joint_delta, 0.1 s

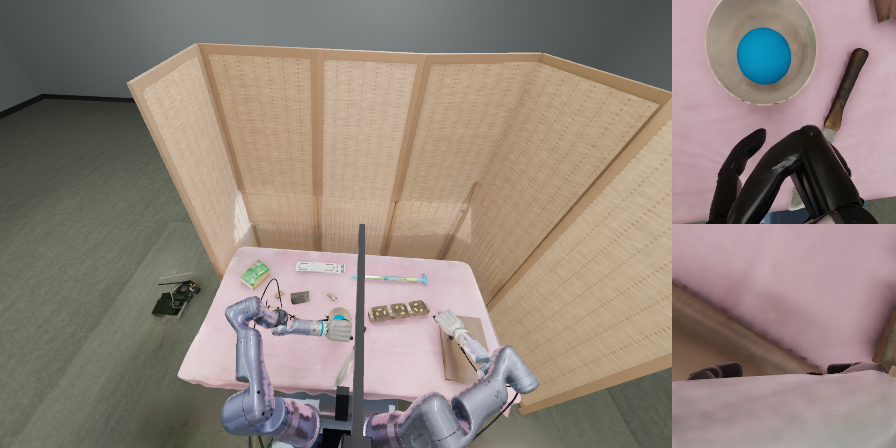R joints 33 -64 -5 -69 -91 51 -5, 410 -432 83, 1 -1 -100, 88 48 0, 68, tips -13 83 128, -23 140 139, -28 80 91, -40 81 72, -56 80 65. L joints -75 -83 7 -82 107 47 27, 350 19 90, 1 0 -100, -14 -99 0, 35, tips 31 92 114, 52 124 130, 42 81 76, 52 80 59, 66 80 48. Camera -103 27 1233, 69 4 -72, 8 -100 2

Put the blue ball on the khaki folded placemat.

R542509508424493483445507t500500500i500500500 L602555488442433495571509t500500501i500500500
